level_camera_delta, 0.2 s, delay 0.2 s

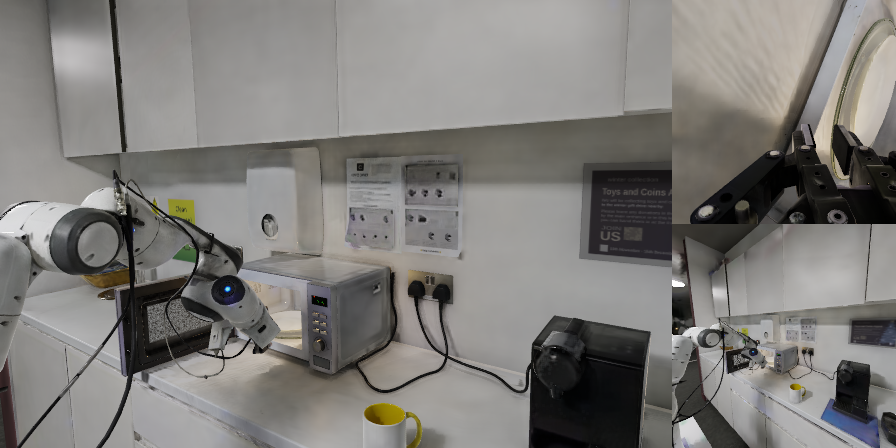R -199 473 1214, 12 64 76, 3 -77 64, 22. Camera 564, 0 13 99, 100 2 0

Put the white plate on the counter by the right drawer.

R533515567520514503499
